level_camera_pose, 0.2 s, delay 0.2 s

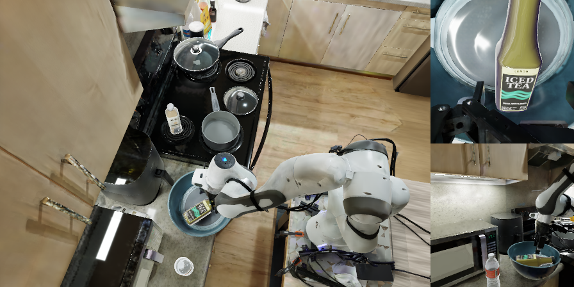R -44 1190 324, -20 97 -14, 53 -1 -85, 88. Camera 1290, -1 89 45, 100 1 0
R489798331480597486553499415088

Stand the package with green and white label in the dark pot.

R487815331480597485551497414088
